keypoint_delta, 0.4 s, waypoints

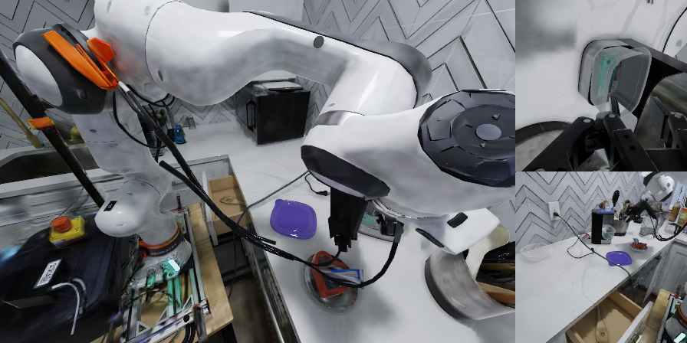R 287 302 277, 40 76 51, 15 -60 78, 34. Camera 515, -1 57 82, 100 2 0

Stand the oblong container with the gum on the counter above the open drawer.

R562538481476498520484499507
